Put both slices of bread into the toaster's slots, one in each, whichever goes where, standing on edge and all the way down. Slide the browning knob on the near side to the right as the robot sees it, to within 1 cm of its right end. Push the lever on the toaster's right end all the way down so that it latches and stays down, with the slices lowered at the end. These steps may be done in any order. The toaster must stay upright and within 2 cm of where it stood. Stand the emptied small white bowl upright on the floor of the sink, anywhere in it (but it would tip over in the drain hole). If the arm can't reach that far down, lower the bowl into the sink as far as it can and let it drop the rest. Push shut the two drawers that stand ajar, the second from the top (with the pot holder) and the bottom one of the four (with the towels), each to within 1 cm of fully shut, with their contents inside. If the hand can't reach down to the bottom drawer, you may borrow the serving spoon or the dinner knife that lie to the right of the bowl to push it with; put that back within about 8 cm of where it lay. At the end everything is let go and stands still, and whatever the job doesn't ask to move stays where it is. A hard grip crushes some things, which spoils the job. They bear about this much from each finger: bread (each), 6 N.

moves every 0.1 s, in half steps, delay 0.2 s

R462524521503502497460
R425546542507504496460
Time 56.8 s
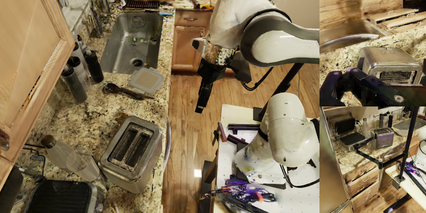C555 R533639345486596474472471408087e653578320

R391568559510504493460
R374584570512504489460
R365586575512502486461
R362586578512502486471
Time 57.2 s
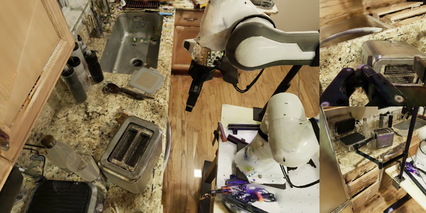C555 R522645351485596478469474409055e643573322

R361582579512502486481
R362580581513502488491
R361580582513502488500
R361580582515502489500
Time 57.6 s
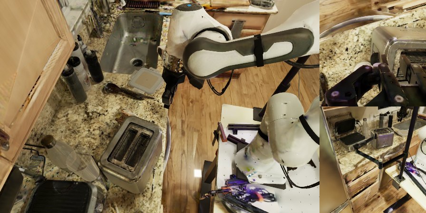C555 R503658361489598483465480408026e619563328

R362580581515502489500
R361582579515502489500
R368580573515504489500
R373580566515504489500
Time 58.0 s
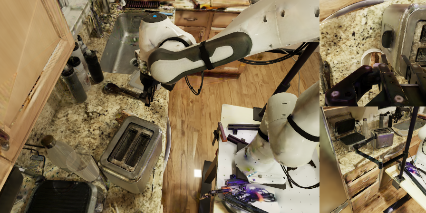C555 R483671373493599490462488408026e591563335

R373594552515506489500
R372606539513506491500
R381622512513506491500
R390634493513506491500
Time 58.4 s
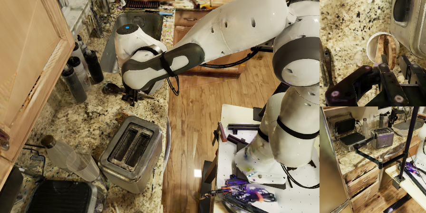C555 R468682379496600494461493408026e571569338

R423598490510504493500
R452558495507504496500
R476518506506502497500
R490494512
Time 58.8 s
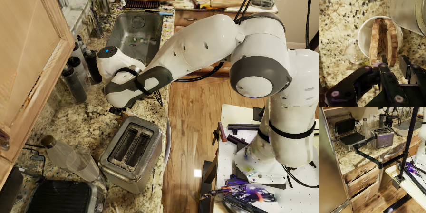C555 R455700376500600498459498409026e556577339

R497488511
R502490509
R508496506
R508498503
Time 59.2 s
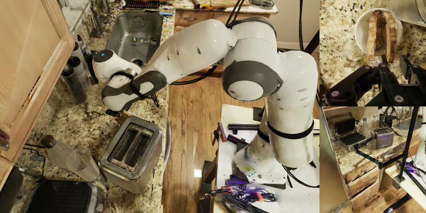C555 R453699377499600500459499409026e553579339

R508498500
R507498499
R506498497
R503498497
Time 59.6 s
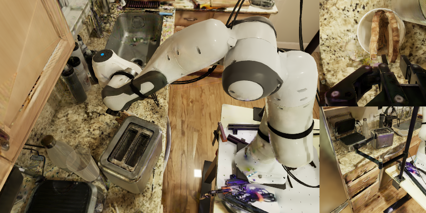C555 R454699378501600500458500409026e553579339

R501498499
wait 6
R489518491507492499500
R477538484514484495500
R474554481514484495500
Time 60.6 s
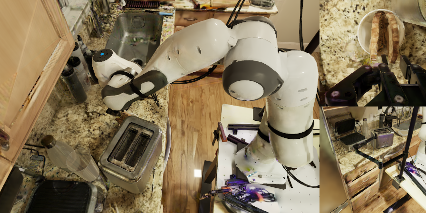C555 R454699378501600502460502408026e553580339

R470566482513488496500
R470572495508494500500
R474570507506496503500
R477562513
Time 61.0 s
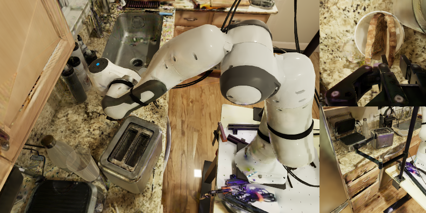C555 R453705374505600506466508406026e550582338

R480552513
R480544513
R478538512
R480530511
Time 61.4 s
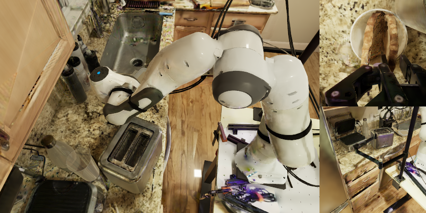C555 R453712375505600507466508406026e547584338

R480522511
R481518509
R481514509
R481514509
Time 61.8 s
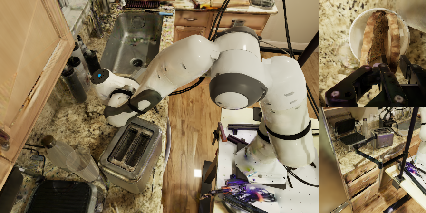C555 R453713375505600507466509406026e546586338

R481514509
R486514508
R488512505
R493508501
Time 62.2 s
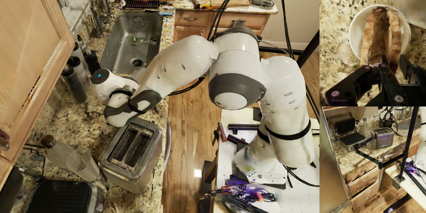C555 R452714376503600508466509406026e545586338

R496502498
hold
R500496497
R502496496
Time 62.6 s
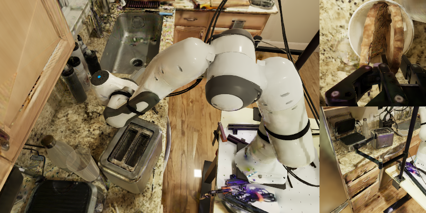C555 R450716377503600509466509406026e544587338

R503498497
R503498497
R503498497
R503498497
R503498497
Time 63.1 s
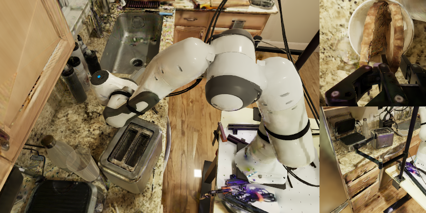C555 R450716377503600509467509406026e544587338

R503498497
R503498497499502499487
R503498497499502499487
R503498497499500499488
R504498499
R504498499
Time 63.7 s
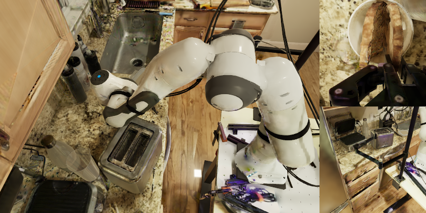C555 R450716376502600508466508406013e544587338

R504498499
R503498497
R503498497
hold
hold
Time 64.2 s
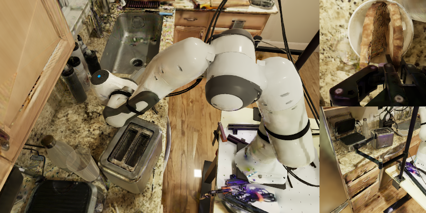C555 R450716376503600508466508406013e544587338

hold
R501472499
R501446499
R500404500
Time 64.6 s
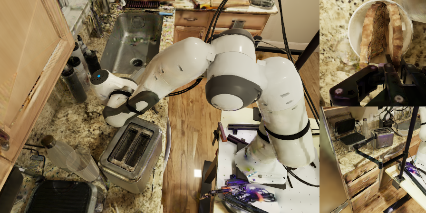C555 R451715376503600508466508406013e545586338

R499372501
R495348507506516503500
R497336514508532506500
R496334520512548508500
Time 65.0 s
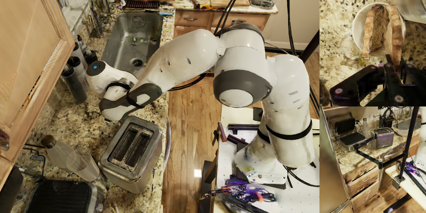C555 R450700375503600506465507406013e550582338

R498334521515558505500
R503352506518562505500
R507366493518564505500
R512402475520574506500
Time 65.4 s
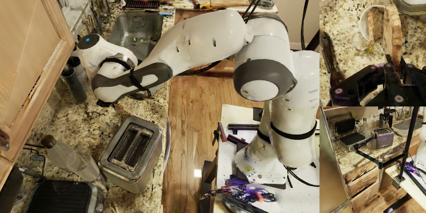C555 R450674376502600507443507418013e559575336

R518430464521582508500
R527458450524588508500
R534476439524592508500
R545494425522594509500
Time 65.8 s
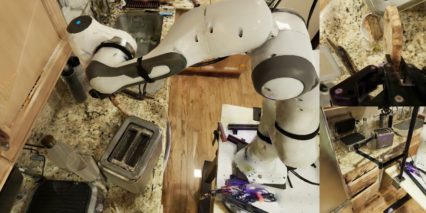C555 R452659370503599511417509445013e566571333

R553502416522594512500
R557506412522594512500
R560508409522594512500
R560506406524594514500
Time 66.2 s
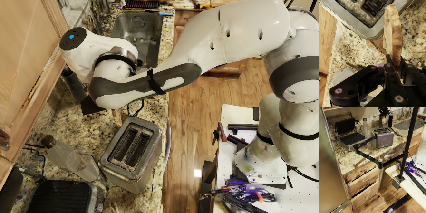C555 R458658356507598517401509489013e571568330

R559506408524594514500
R542506439519566512500
R522504474515538511500
R510504505512520508500
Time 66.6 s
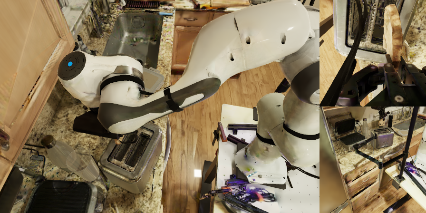C555 R467658339512597520406505533013e575566327

R502502517508512506500
R499502517508508506500
R498502515508506506500
R497504511507504505500
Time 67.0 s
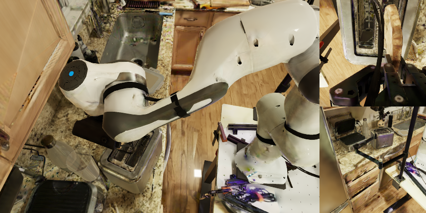C555 R468658339512597521408503539013e577565327

R496504504504500504500
R494502500
R494502497
R496500498
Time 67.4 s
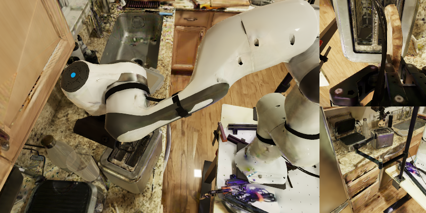C555 R468659340511596524409501541013e578565327

hold
hold
hold
hold
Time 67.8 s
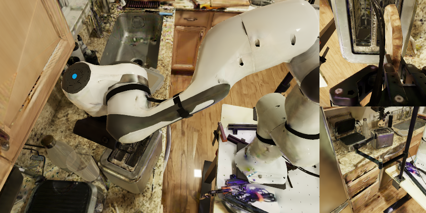C555 R468659340510597524409500541013e578565327

R503522500
R504544502
R504568502
R503580503
R500588503
R496592504
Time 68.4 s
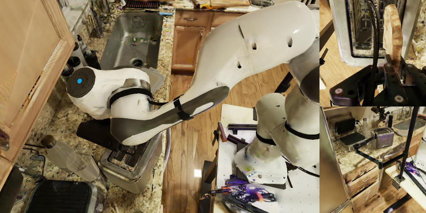C555 R469667340510597523408500540013e577566327

R493594504
R491592505
R493576507
R491560508
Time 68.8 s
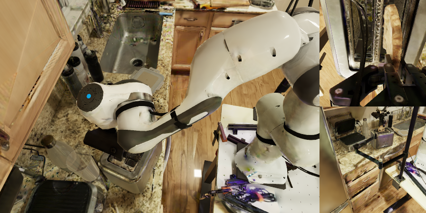C555 R469680339510597523408500540013e573567326

R491536508
R491518508
R491508508501502499508
R491504508501500499508
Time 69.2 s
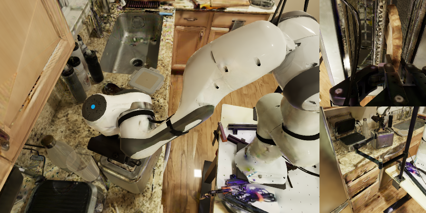C555 R470685339510597523408500540013e571568325

R491504508501502499508
R491504508
R491504508
R491504505
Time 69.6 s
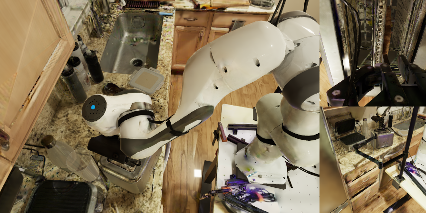C555 R469685340510597524408500540021e570568325

R491504502
R492502500
R493502498
R494502500
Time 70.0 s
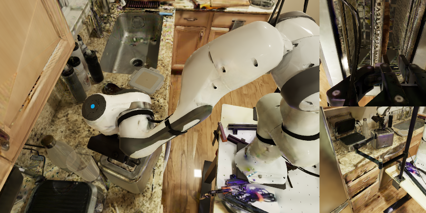C555 R469686340511597524408500540022e570568325

R494502500
R494502500
R494502500
R494502500
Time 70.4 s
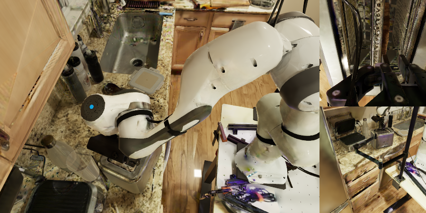C555 R469686340511596524409501540022e570568325

R494502500
R494502500
R494502500
R496502501
R494502503
R496502501
R496502501
R496502501
R496502501
R494470505499496501512
R493438510499494501512
R486436535494468500510
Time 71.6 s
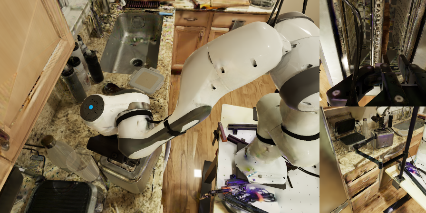C555 R469685340512596524409501540028e570568326

R482444560489444500500
R497464579485424495500
R504478586482416495500
R505486582480412494500
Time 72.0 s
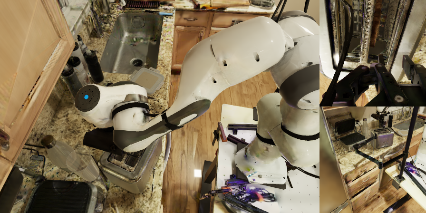C555 R464679347507597524402502521034e570568327

R508490574478410493500
R507494567475410493500
R506496563475410493500
R502504558476410495500
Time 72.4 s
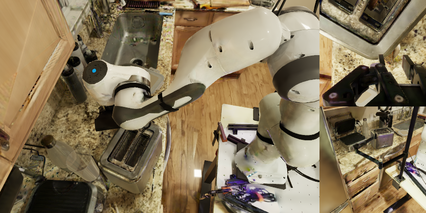C555 R462677364502598518404507472034e570568331

R496512555476410495500
R489542559479416495500
R485568566480422496500
R482608563482428498500
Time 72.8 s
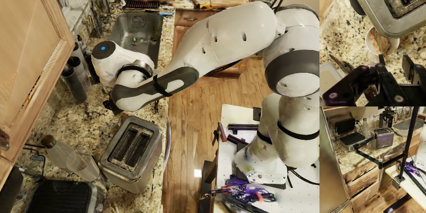C555 R462679373500600510422506437034e568570335

R482634557483432497500
R485604533487452498500
R487560512490470501500
R488516492491484502500
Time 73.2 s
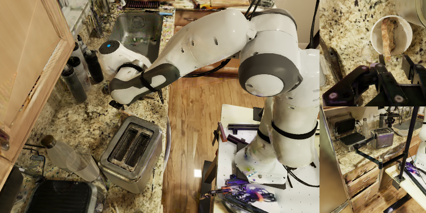C555 R461696384501600503447504415034e559575338

R491486484493492504500
R495478483493494504500
R502480485493496504500
R509484486494498503500
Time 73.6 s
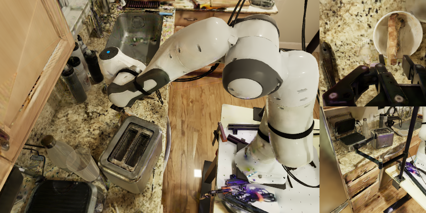C555 R458700385501600503452503412034e554579340

R513488491
R516492491
R516496494
R516500496
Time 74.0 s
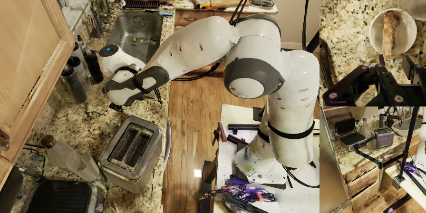C555 R457698384499600500453500412034e555578340

R510502499
R506502500
hold
hold
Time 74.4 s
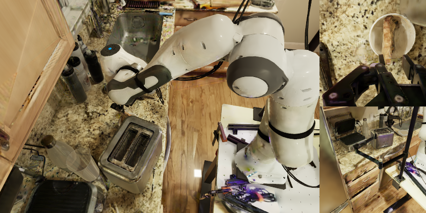C555 R459698383500600500453500412034e556577340

R496500501
R496500501
R496500501
R496500501
R496500501
R496500501
R496500501
R500524500501500499500
R506546500504500499500
R507566502
R507578505
R503578506
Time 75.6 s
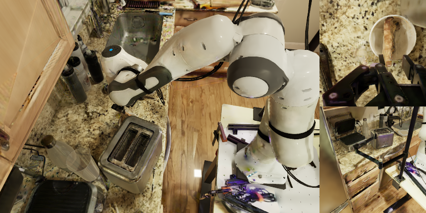C555 R460701383500600500453500412034e555578340

R500574506
R496558504
R494544503
R494530500
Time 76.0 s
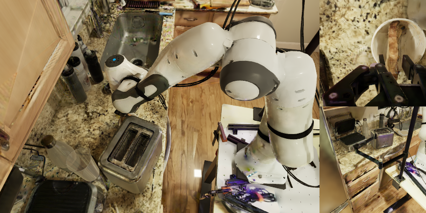C555 R461710383501600502453502412034e552580340

R493518498
R493514498
R493512498
R493512498
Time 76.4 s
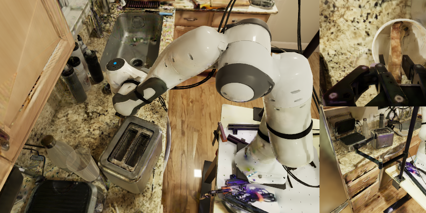C555 R461713384501600502452502412034e551582340

R493512498
R493512498
R494510500
R494506503
R496502504
R496498504
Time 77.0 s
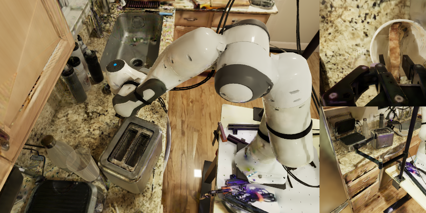C555 R461714383501600502453502412034e550582340

R496496504
R497498503
hold
hold
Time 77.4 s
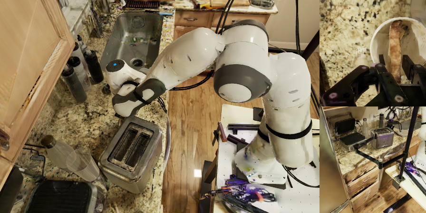C555 R460714384500600502453502412034e550583341

hold
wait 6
R503498500499500499481
R503498500499500499481
R503498500500500500483
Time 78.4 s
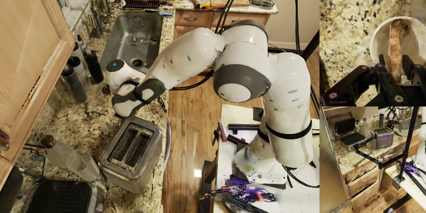C555 R460714383500600502453502412031e550583341

R501498499500500500493
R501500499
hold
hold
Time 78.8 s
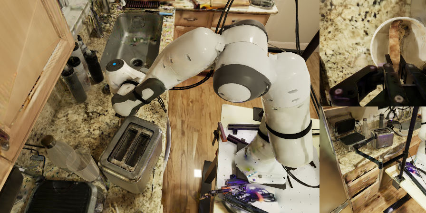C555 R460714384501600501453501412015e551582341

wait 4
R501472499
R501446499
R501410499
R503380500
R505348506503504497500
R508328512504510496500
R508322520509528489500
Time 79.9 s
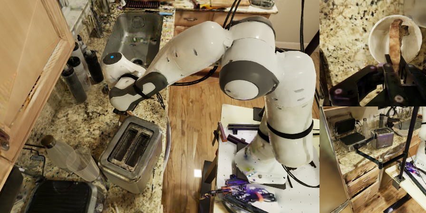C555 R459701383500600499453499412015e555579340

R506324524513546485500
R506340516515558481500
R505356506516562479500
R514390479519568477500
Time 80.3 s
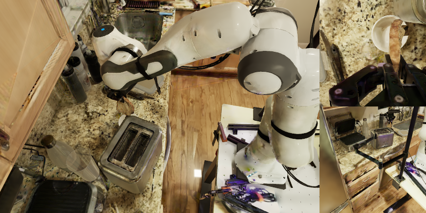C555 R460675384505600499439502421015e562574339

R520416460521574475500
R531448428521578473500
R539468404522582471500
R550484386524584473500
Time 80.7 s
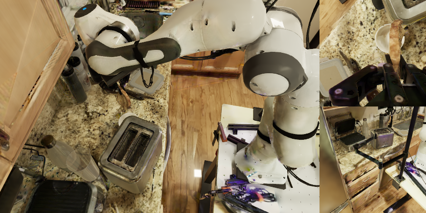C555 R463660376517599498417513446015e563573336

R556492375524584473500
R560494368524584473500
R566498363522586474500
R569500354519586477500
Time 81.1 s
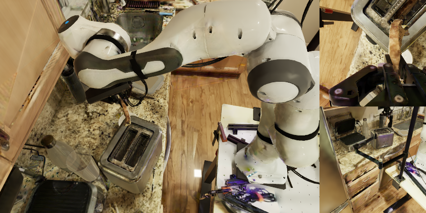C555 R469658356531595496406530483015e563572332

R572502351518588478500
R556502399513564485500
R540500446510540491500
R526498484507522496500
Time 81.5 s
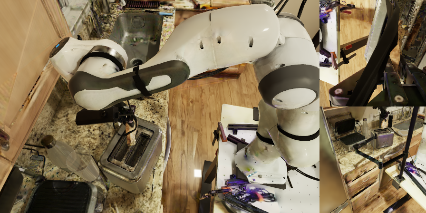C555 R477659333540591489412541523015e565571328

R518498499504516499500
R515500502503512500500
R514500503503512500500
R511500503503508500500
